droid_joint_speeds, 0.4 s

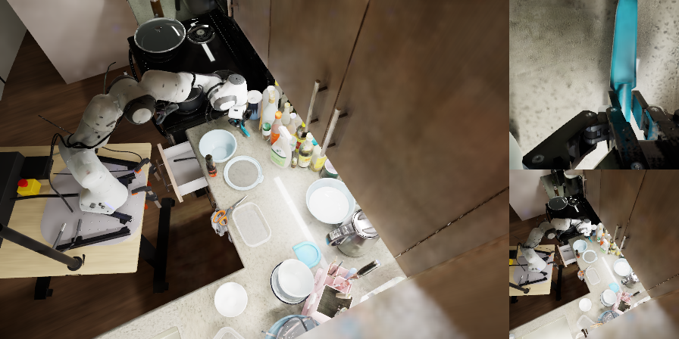R joints 35 43 -8 -88 8 132 85, 632 333 34, 2 1 -100, 86 50 2, 19. Camera 629 -678 1432, 3 47 -88, 100 -7 0

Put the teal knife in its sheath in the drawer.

[0.04, -0.52, -0.03, -0.37, -0.01, -0.16, -0.06, 1.00]
